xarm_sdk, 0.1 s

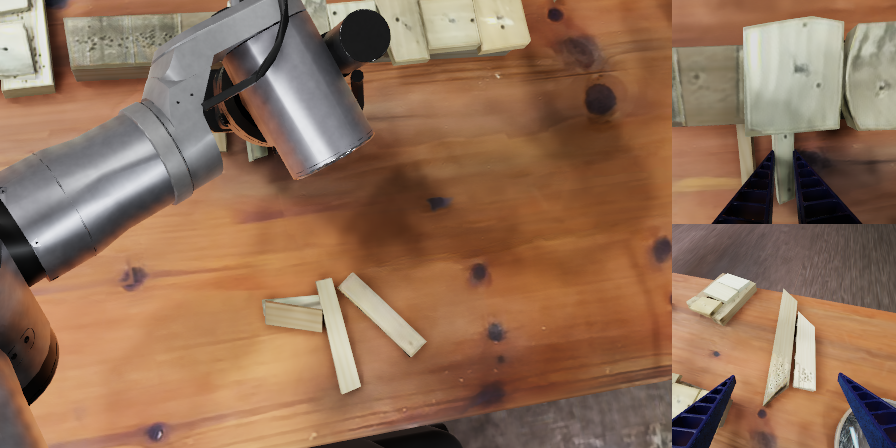R 533 -321 189, 76 21 -61, 27 -96 1, 103. L 419 70 14, 26 -1 -97, -5 -100 0, 20. Camera 186 162 844, 12 -18 -98, -15 -97 16
right.set_servo_cartesian([532.5, -320.7, 188.7, 179.3, -52.5, 16.3])
right.set_gripper_position(850)
left.set_servo_cartesian([419.4, 69.8, 13.7, 179.9, -14.8, -3.1])
left.set_gripper_position(163)

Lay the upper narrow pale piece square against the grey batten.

left.set_servo_cartesian([419.4, 69.5, 15.0, 179.9, -14.8, -3.1])
left.set_gripper_position(281)
